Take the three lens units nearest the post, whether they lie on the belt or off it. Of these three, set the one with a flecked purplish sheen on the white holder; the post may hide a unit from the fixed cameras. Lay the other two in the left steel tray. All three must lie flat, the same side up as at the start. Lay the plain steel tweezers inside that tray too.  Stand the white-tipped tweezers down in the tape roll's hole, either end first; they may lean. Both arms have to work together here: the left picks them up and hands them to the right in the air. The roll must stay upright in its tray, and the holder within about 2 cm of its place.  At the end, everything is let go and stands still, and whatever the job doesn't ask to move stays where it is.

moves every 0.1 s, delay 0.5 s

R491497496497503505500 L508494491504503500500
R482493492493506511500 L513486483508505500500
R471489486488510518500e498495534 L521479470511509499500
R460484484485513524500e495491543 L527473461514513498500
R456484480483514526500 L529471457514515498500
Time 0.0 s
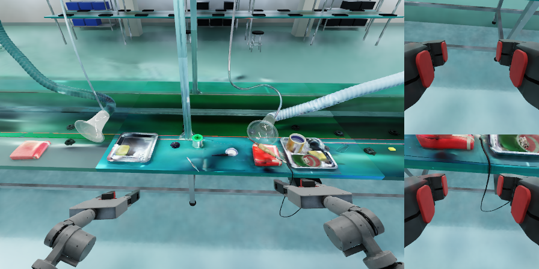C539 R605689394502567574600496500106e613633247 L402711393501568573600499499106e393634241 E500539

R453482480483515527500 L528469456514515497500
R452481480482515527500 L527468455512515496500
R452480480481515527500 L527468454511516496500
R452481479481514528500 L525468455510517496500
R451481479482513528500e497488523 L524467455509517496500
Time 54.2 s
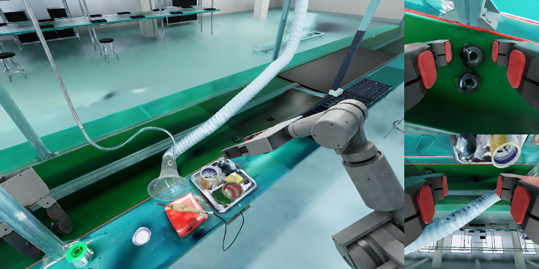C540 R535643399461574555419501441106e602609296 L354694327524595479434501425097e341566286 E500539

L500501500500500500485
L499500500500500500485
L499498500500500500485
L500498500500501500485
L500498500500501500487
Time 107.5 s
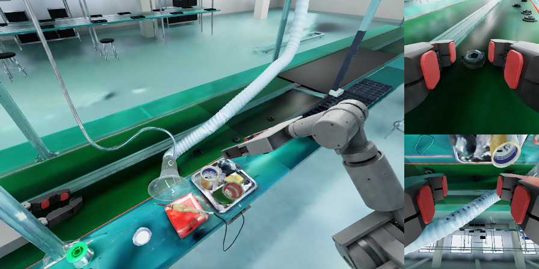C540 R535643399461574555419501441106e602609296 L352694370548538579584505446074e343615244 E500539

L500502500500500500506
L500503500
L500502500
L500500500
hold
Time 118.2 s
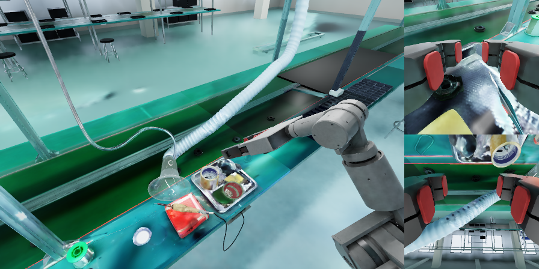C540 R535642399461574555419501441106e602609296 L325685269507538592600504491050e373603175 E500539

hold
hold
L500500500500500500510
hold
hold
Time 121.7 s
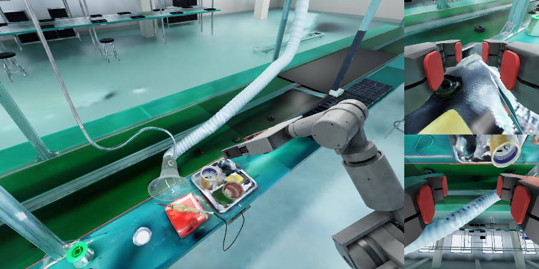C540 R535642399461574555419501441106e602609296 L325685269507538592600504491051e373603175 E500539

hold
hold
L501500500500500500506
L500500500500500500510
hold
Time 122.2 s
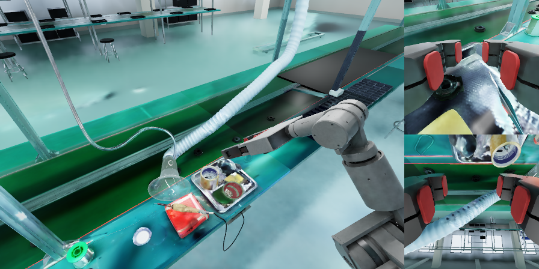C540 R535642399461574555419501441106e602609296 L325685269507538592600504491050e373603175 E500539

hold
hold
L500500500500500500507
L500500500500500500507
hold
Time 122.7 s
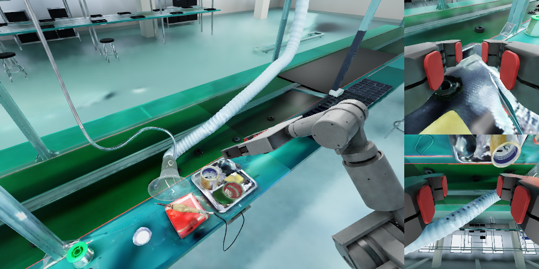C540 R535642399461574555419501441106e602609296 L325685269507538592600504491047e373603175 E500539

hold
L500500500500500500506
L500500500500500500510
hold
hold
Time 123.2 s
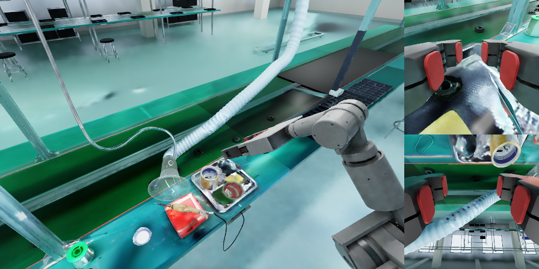C540 R535642399461574555419501441106e602609296 L325685269507538592600504491045e373603175 E500539

hold
L500500500500500500507
L500500500500500500507
hold
hold
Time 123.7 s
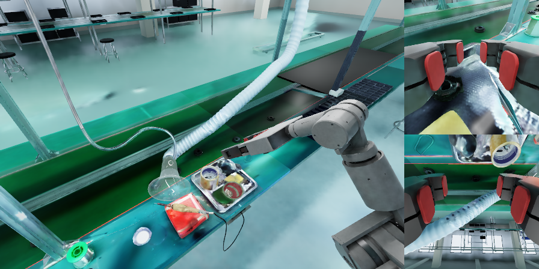C540 R535642399461574555419501441106e602609296 L325685269507538592600504491041e373603175 E500539

L500500500500500500506
L500500500500500500510
hold
hold
hold
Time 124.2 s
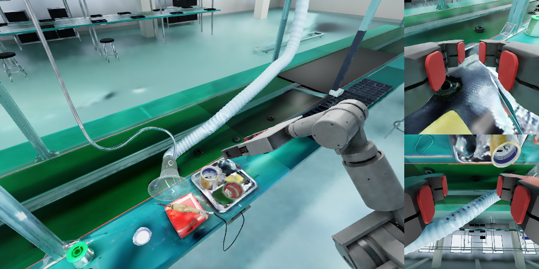C540 R535642399461574555419501441106e602609296 L325685269507538592600504491038e373603175 E500539

L500500500500500500508
L500500500500500500506
hold
hold
L500500500500500500506
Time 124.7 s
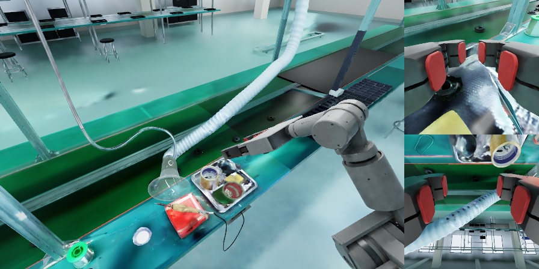C540 R535642399461574555419501441106e602609296 L325685269507538592600504491041e373603175 E500539

L500500500500500500509
hold
hold
hold
L500500500500500500508
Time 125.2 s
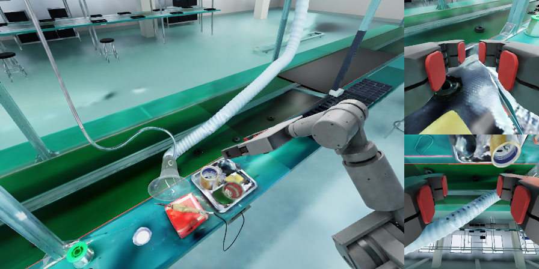C540 R535642399461574555419501441106e602609296 L325685269507538592600504491044e373603175 E500539

L500488501499501500520
L500477503498502500511
L499474510495505501540
L499476516491509501540
L501484529485514502517
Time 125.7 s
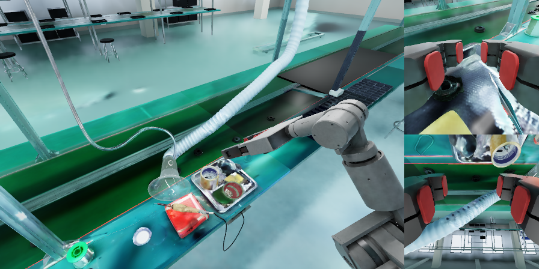C540 R535642399461574555419501441106e602609296 L325685269507538592600504491049e372602175 E500539

L503492540480518504516
L507501548478519506500
L510507553477518508500
L513512554478517509500e434449561
L516515554479515510500e441458576
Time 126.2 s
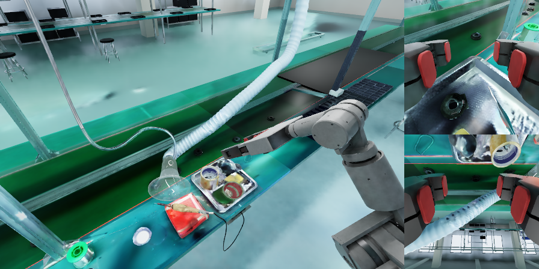C540 R535642399461574555419501441106e602609296 L325674275516547587598503480102e367590172 E500539

L519516552481513511500
L520517552483513511500
L519517544487511510500
L518516537490508509500
L512515525493505506500
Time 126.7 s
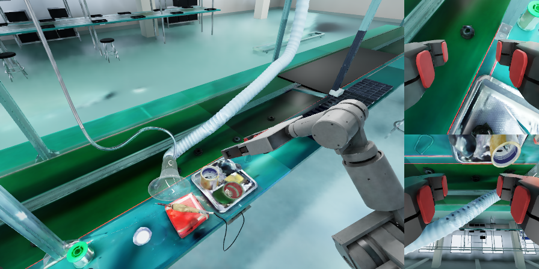C540 R535643399461574555419501441106e602609296 L328675303530579553587501450106e336566192 E500539

L508514515496504504500
L504507507498502502500
L500502501
hold
hold
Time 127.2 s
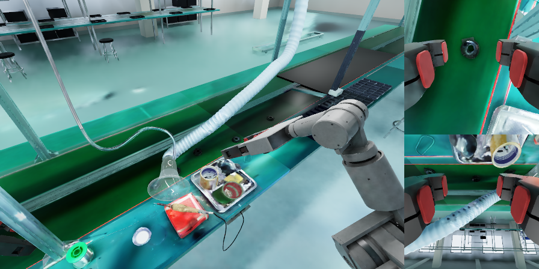C540 R535643399461574555419501441106e602609296 L337684326522594526576500435106e321563230 E500539

hold
hold
L501501500
L501503500
L500504501
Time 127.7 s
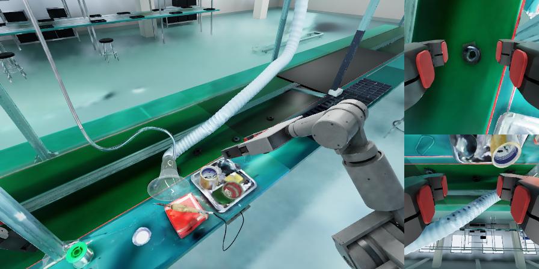C540 R535643399461574555419501441106e602609296 L339686329520595523574500433106e321565237 E500539

L501504501500501500500
L501503501
L501503500
L500504500
L501504501500501500500
L501504501
L501503501
L500503501501501500500
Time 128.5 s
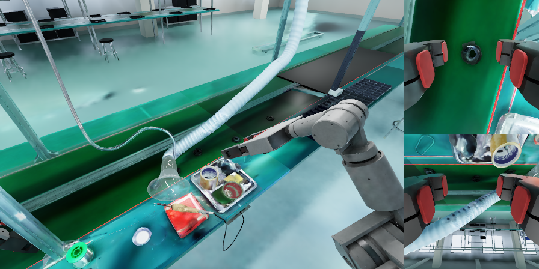C540 R535643399461574555419501441106e602609296 L339688329520595522574500432106e321565238 E500539

L501503501
L501504500
L501504500500501500500
L501503501
L500503501
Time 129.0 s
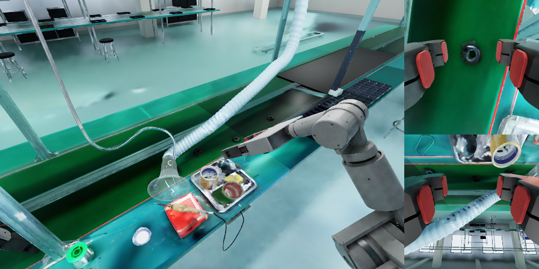C540 R535643399461574555419501441106e602609296 L339690330520595522573500431106e321565239 E500539

L500503500
L500504499
L501504500
L500503500
L500502500
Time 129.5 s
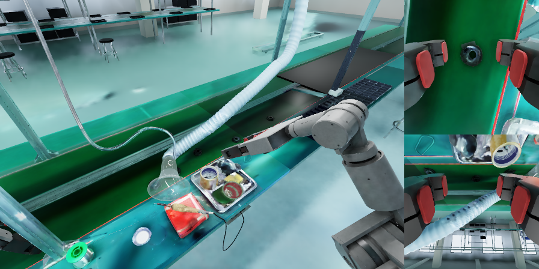C540 R535643399461574555419501441106e602609296 L339691330521595522572501430106e321566239 E500539

L500502500
L501503500
L501502500
L500502500
L500502501
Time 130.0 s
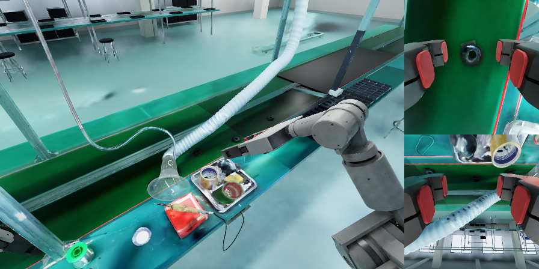C540 R535643399461574555419501441106e602609296 L339693330521595522572501430106e322566239 E500539

L500503500
L501503500
L501502500
L500500500
hold
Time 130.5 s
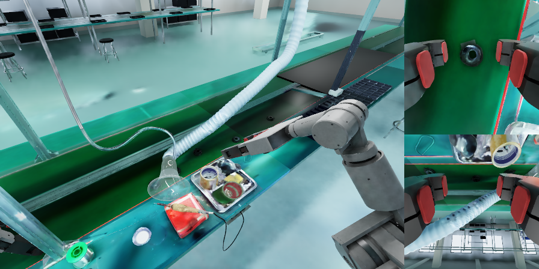C540 R535643399461574555419501441106e602609296 L339694330521595522572501430106e322566239 E500539

hold
L500499499
L500498499
hold
hold
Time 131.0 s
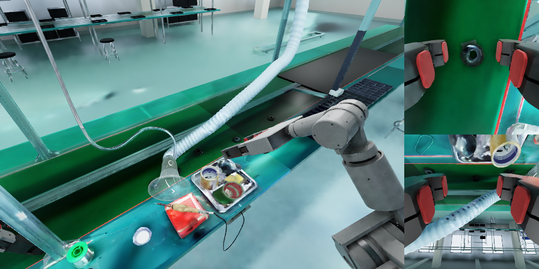C540 R535643399461574555419501441106e602609296 L339694330521595523572501430106e322566240 E500539

hold
hold
L500501500
L500502500501500501500
hold
L500502500
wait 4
L500500500500500500493
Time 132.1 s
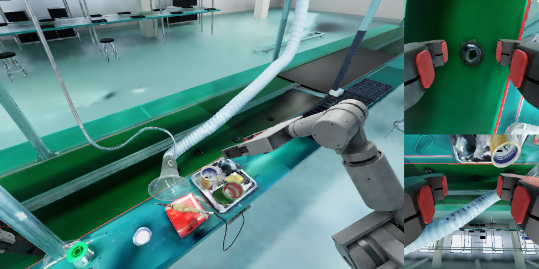C540 R535643399461574555419501441106e602609296 L339694330520595524572502431106e321566239 E500539

L500498500499500499493
L500499500499500500485
L500500500500500500485
L499502500500500500485
L500502500500500500485
L500502499500500500485
L500501501500500500485
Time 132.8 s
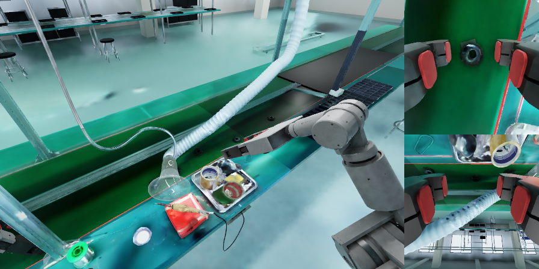C540 R535643399461574555419501441106e602609296 L339695330520595523572501431083e322566239 E500539

L500500500500501500485
L501500500500501500485
L500500500500500500500
L500500500500500500509
L501500501500501500495
